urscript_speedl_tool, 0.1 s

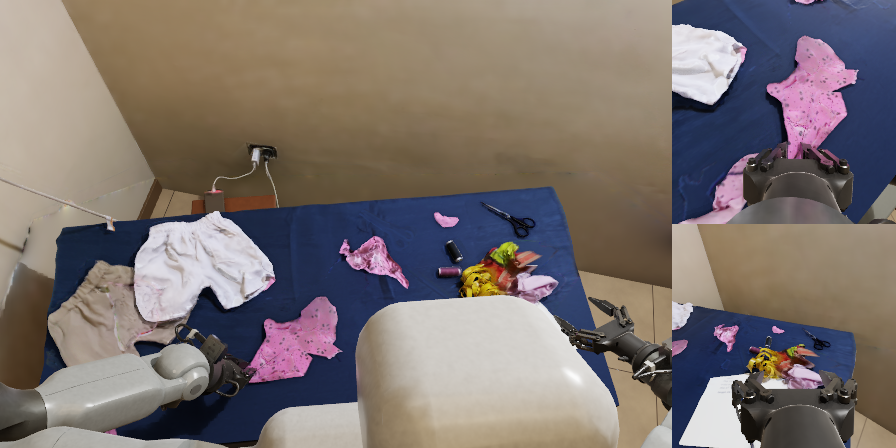R 475 1077 338, -38 58 72, 90 4 44, 89. L -210 1240 252, 29 93 25, 79 -8 -60, 23. Camera 1264, -1 90 44, 100 1 0

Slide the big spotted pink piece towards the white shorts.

speedl(in_tool([0.000, 0.000, 0.000, 0.00, 0.00, 0.00]), a=5) # right
rq_move(0) # right
speedl(in_tool([0.006, -0.061, -0.057, -0.13, -0.02, 0.16]), a=5) # left
rq_move(255) # left
